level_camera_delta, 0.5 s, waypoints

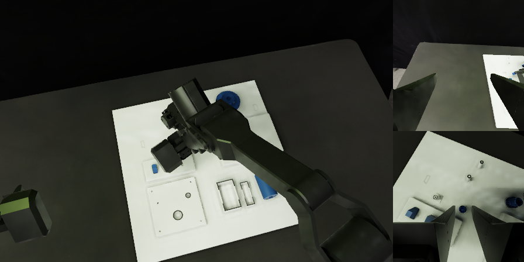R -21 710 332, -30 88 36, 78 0 63, 26. L -294 478 124, -20 64 74, 96 -1 27, 85. Camera 760, 1 90 44, 100 -1 0

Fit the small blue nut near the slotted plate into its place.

R499524500501501500500
